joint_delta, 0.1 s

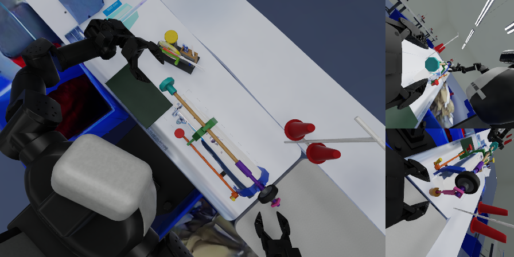R joints -3 -109 72 -95 -69 -41 30, 285 -482 152, 51 52 -69, 71 -70 0, 66. L joints -18 52 -40 -67 55 -65 -84, 353 200 242, -5 -100 0, -82 3 -57, 92. Camera 263 -78 1104, 5 5 -100, 71 -70 0

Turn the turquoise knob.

R500500500500500500500501 L500498500498489500510500
